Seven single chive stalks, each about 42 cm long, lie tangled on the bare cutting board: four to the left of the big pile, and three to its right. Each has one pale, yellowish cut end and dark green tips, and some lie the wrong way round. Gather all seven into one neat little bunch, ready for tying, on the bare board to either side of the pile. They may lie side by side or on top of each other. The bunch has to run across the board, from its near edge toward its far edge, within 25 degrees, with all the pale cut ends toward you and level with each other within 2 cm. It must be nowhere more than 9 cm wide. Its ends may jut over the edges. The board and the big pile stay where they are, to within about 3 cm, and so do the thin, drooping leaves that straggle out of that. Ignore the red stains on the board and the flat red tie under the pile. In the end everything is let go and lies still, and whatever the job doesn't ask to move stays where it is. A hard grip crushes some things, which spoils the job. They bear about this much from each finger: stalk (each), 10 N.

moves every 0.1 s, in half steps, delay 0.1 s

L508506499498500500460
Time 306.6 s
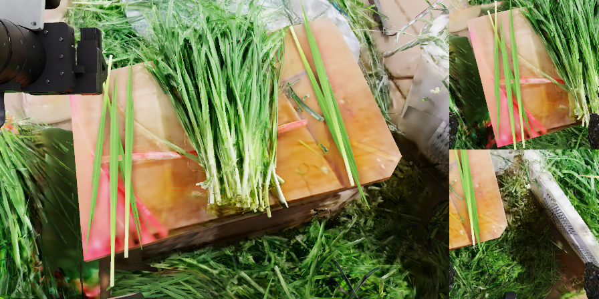C563 R565596318501589545600500499094 L438597325500588547600501498094

L516510501496500500460
L534524500492498501460
L546536499488496501462
L556548500486492501472
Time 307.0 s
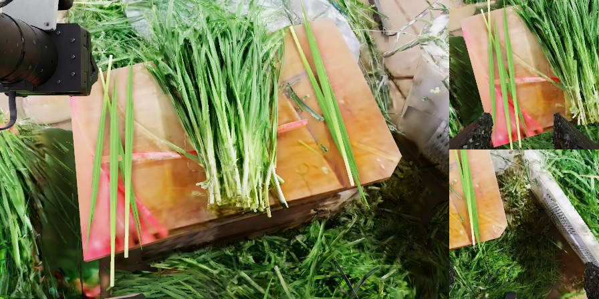C563 R565596318501589545600500499094 L444600325502590544600501494027

L558550502486488501490
L550544505488486503500
L549544509488484503500
L551546511488482503500
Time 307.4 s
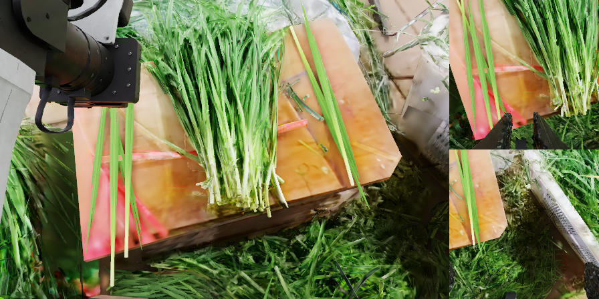C563 R565596318501589545600500499094 L455607324502593536600500494018

L559552510486484503500
L541540507490484503500
L541540507490484503500
L547542507490484503500
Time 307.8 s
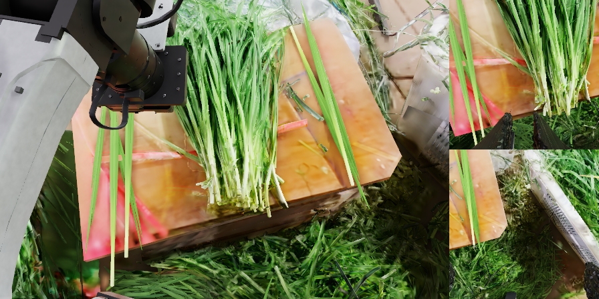C563 R565596318501589545600500499094 L465614325501596528600500497018

L559550506486486503500
L546544505488490505500
L542544505488488505500
L548544503488488503500
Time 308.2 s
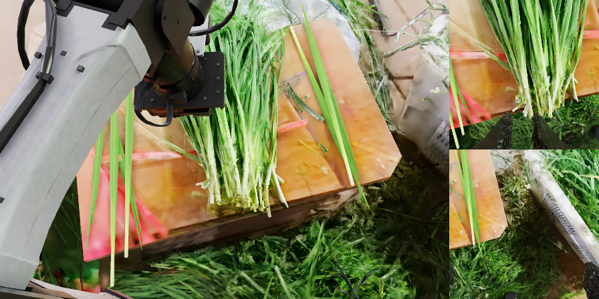C563 R565596318501589545600500499094 L474621325500598521600500499018

L560550502486488503500
L546540503490490503500
L548538505490490503500
L554538504490488501500
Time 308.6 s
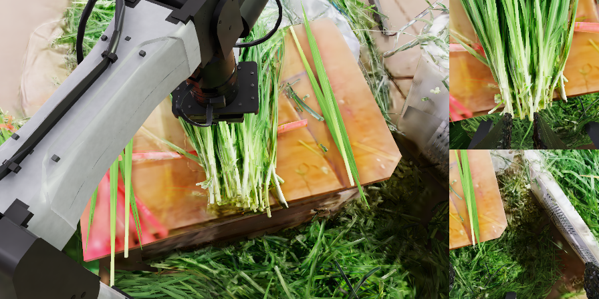C563 R565596318501589545600500499094 L483628325499599514600501502018

L568546504486490501500
L559532506490492499500
L561526508490490495500
L565526508490490495500
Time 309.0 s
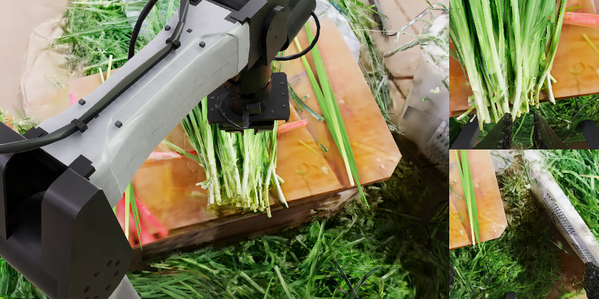C563 R565596318501589545600500499094 L492636325497600507600503504018

L576534505486492495500
L562532498488494497500
L562532498486492497500
L564532500486490495500
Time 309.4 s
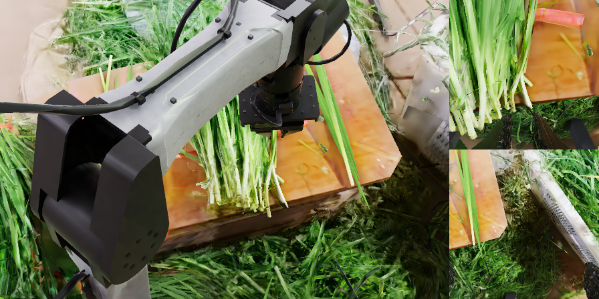C563 R565596318501589545600500499094 L501643326497600501600503506018

L576538501484492495500
L558534494484494497500
L560534492484494499500
L562532494484492497500
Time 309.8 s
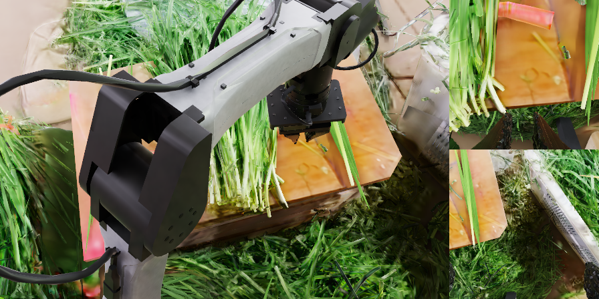C563 R565596318501589545600500499094 L511649327499600495600501508018

L568536494482492497500
L551534487482494501500
L541530483482494503500
L531520484484494503500
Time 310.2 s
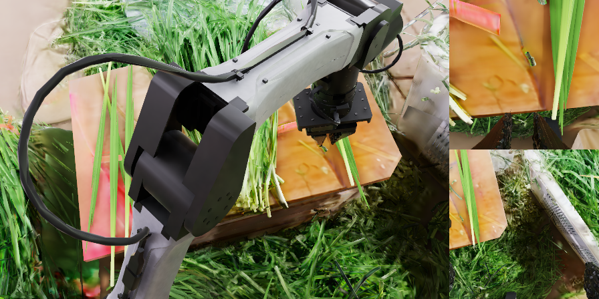C563 R565596318501589545600500499094 L522655328502600491600499509018

L527516482484494503500
L519516479482496505500
L512516475482496507500
L506514474482496507500
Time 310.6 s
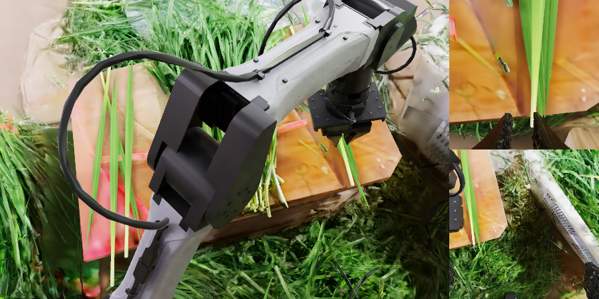C563 R565596318501589545600500499094 L527658330504599489599497511018

L502512474483496509500
L502510474483498509500
L502512476485498509500
L500512472485498509500
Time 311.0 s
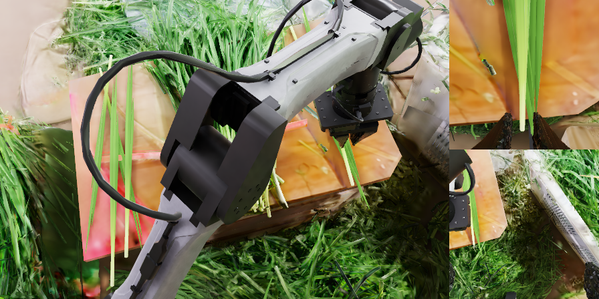C563 R565596318501589545600500499094 L530659330505599487599497512018

L496510472485498509500
L492506474485498509500
L490502477487498509500
L488502475487498509500
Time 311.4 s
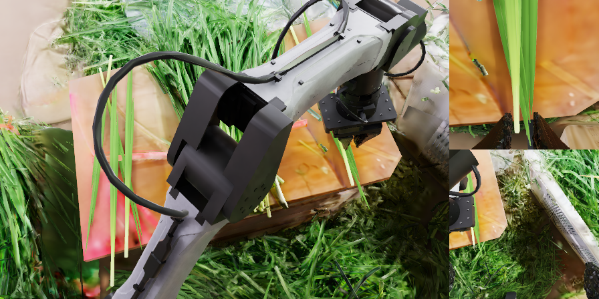C563 R565596318501589545600500499094 L531660329505599486599497512018

L486502475487498509500
L486504477487498509500
L489504479489500509500
L489502483492500507500
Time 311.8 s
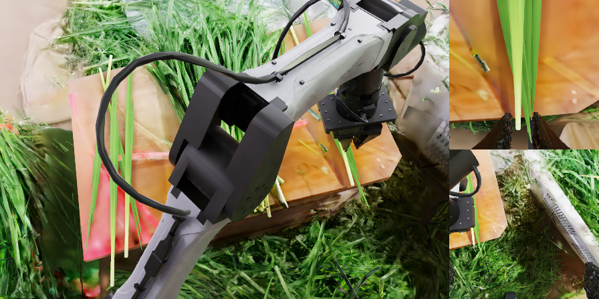C563 R565596318501589545600500499094 L530660328503598483599499513018

L491500487494500504500
L495498492
L496498496
hold
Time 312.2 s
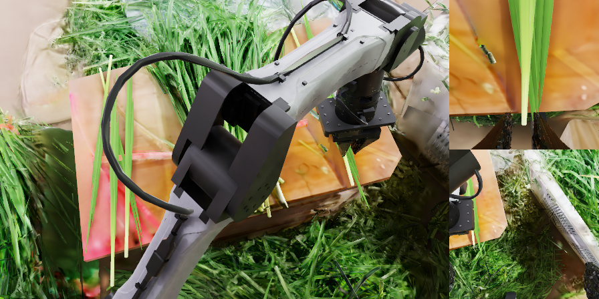C563 R565596318501589545600500499094 L529661326501598480599501513018

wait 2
L500506500
L498514500500504500500
L498522500
L498530498
L498532500
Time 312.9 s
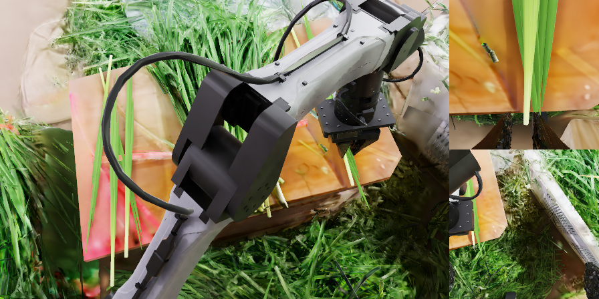C563 R565596318501589545600500499094 L528662325500598478599503513018

L504530506504504498500
L509528509506504496500
L509526511506504494500
L507528510506504496500
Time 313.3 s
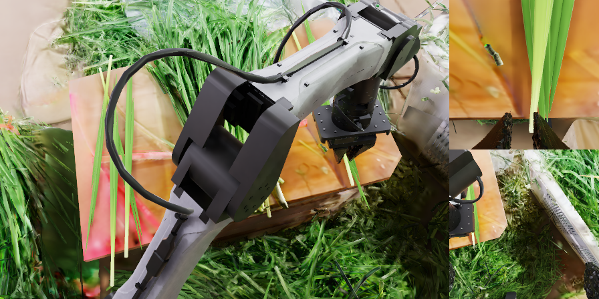C563 R565596318501589545600500499094 L528664325499597478599504513018

L509526509506504496500
L509522511506504496500
L509520511506506496500
L507520510506504496500
